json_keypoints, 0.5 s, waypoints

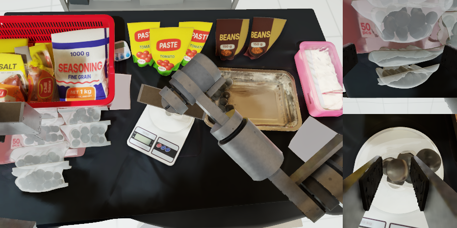R 571 18 85, 36 -10 -93, -34 -94 -3, 30. L 481 419 135, 1 0 -100, -1 -100 0, 94. Camera 285 101 784, 34 -10 -94, -9 -99 8
{"right": {"points": [527.1, 30.5, 196.2, 579.3, 41.6, 85.8, 562.4, -5.3, 84.4]}, "left": {"points": [479.8, 419.7, 254.6, 480.1, 362.4, 134.8, 481.6, 476.4, 134.5]}}

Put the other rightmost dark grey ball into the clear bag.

{"right": {"points": [516.9, 31.1, 226.1, 576.1, 61.4, 116.5, 545.6, -23.5, 113.7]}, "left": {"points": [479.6, 419.7, 254.6, 479.9, 362.5, 134.8, 481.4, 476.4, 134.5]}}
